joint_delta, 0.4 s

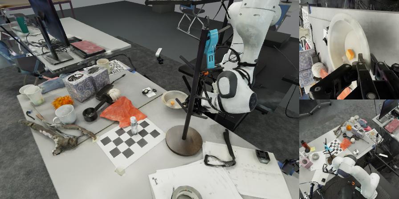R joints 18 41 -1 -121 -63 118 71, 476 -39 57, 0 -83 -56, -1 56 -83, 14. Camera 1091 308 657, -55 -54 -64, -71 71 0

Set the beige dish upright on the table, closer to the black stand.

R508574501567518479520501
